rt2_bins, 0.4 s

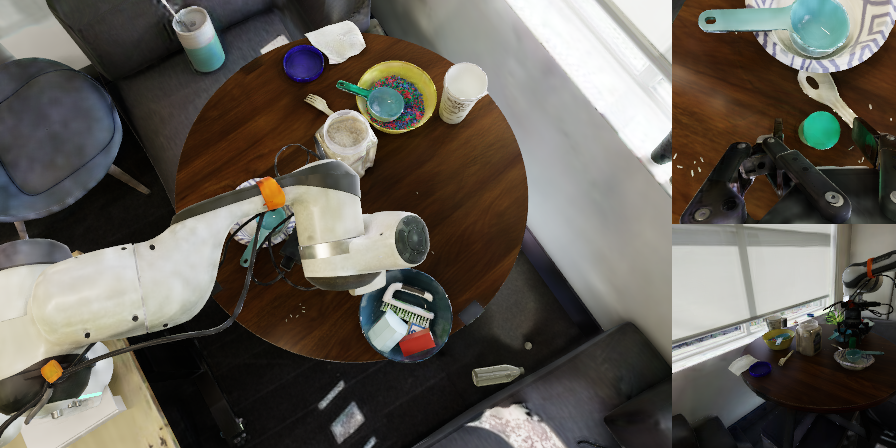R 602 -87 39, -26 43 -87, 86 50 -1, 66. Camera 504 -317 968, 16 25 -96, 84 -54 0

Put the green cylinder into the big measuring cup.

0 128 128 128 128 128 128 78
